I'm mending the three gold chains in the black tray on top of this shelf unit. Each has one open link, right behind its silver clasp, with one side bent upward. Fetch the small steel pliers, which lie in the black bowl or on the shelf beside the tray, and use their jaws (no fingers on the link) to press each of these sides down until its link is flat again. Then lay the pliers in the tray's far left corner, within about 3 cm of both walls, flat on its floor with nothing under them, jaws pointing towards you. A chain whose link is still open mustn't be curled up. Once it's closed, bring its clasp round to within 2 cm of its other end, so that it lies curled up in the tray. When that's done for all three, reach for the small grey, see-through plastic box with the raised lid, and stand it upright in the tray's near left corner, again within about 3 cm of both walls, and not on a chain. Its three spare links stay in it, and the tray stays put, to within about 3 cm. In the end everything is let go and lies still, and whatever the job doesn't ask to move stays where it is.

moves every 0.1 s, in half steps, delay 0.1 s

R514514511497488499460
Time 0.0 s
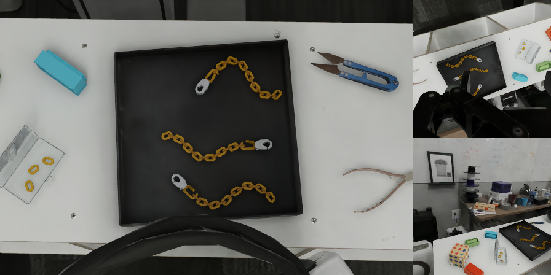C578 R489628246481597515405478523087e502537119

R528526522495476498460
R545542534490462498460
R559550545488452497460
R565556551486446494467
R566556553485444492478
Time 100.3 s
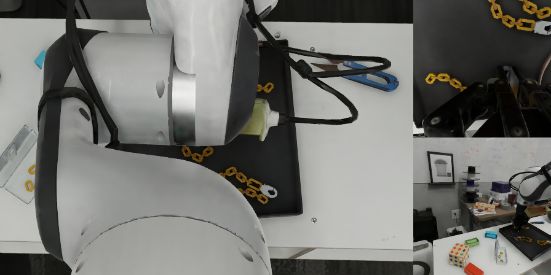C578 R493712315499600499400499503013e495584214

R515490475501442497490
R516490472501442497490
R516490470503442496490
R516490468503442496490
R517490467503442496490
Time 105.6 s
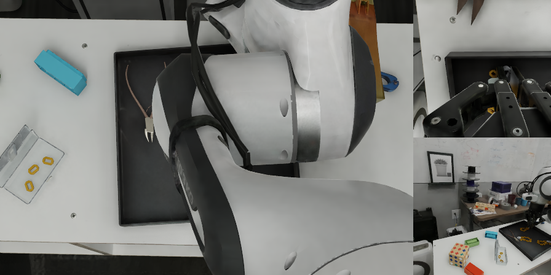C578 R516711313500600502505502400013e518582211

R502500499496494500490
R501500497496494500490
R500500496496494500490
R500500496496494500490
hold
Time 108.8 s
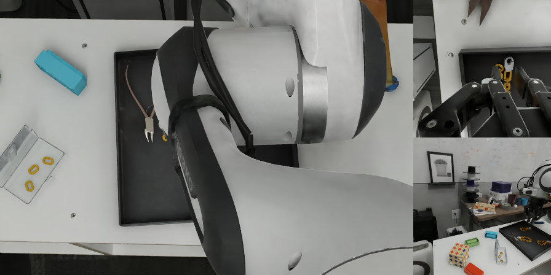C578 R517701315500600502500502400024e517579209

R429450459500522500500
R416478454500520500500
R413494453500520500500
R417500458502518499500
R416502461504518498500
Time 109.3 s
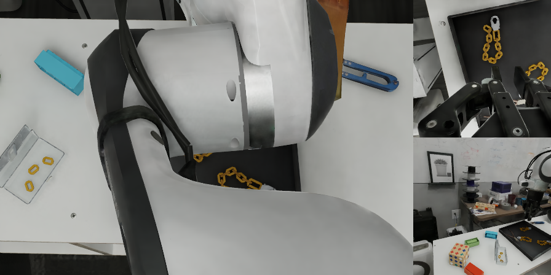C578 R502693311500600502486502401024e511571205

R417500462505518497500
R420498463505518497500
R421496465507520497500
R421496465507520497500
R425496465507518497500
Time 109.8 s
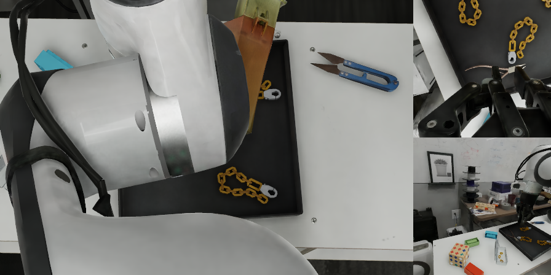C578 R484693307500600503474503403024e504567204

R424496463505518496500
R423496466505518496500
R427496469506518495500
R425498470507518497500
R428498471507516497500
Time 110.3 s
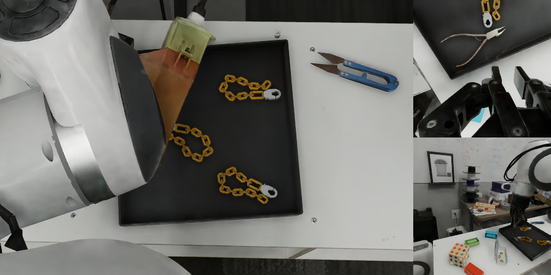C578 R467693302501600504462505408024e496565202

R440498473506514495500
R451498477506512495500
R463498483506510495500
R472498484506508495500
R482498486506506495500
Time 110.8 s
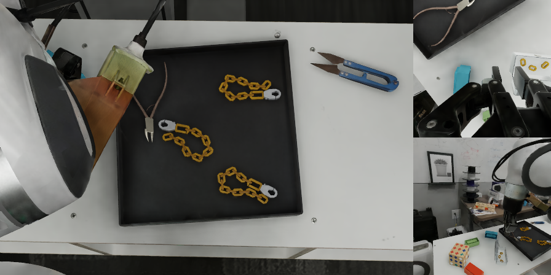C578 R453693298502600505453506412024e490565201

R488498490506504495500
R494498492506502495500
R496500491506502495500
R497500493506502495500
R497500493506500495500
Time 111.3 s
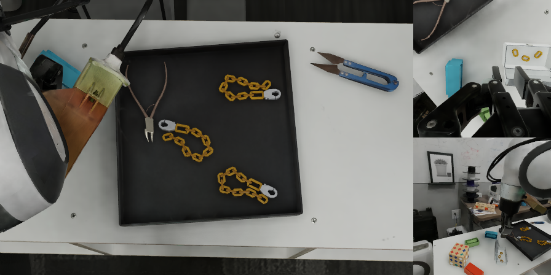C578 R448693296503600505449506414024e487565200

R497500493506498495500
R502500495505498496500
R506500495505498496500
R510500497505498496500
R512500497505496496500
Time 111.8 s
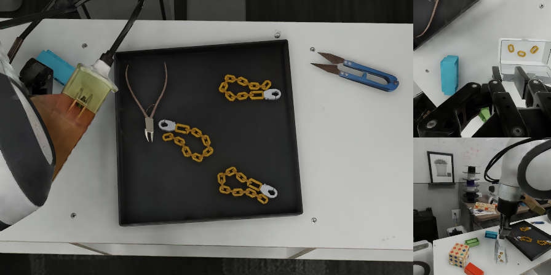C578 R446693296503600506448507415024e486565200

R512500497505496496500
R512500497505496496500
R510500497505496496500
R507498497
R504498498
